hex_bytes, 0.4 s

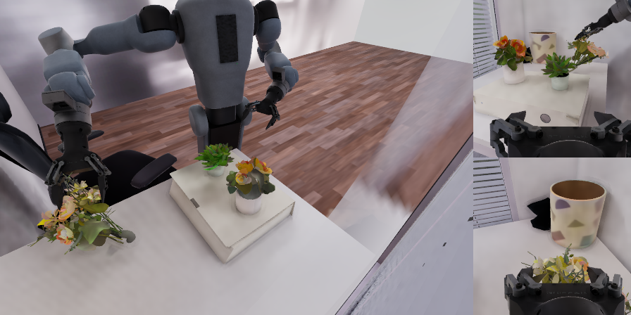R -342 406 336, 26 57 -78, -95 0 -32, 81. L 61 449 746, -50 32 -80, -85 0 53, 103. Camera 592, 0 63 78, 100 0 0

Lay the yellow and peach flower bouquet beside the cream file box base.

5F44F85A9A3A8036649B480080080080080080000E
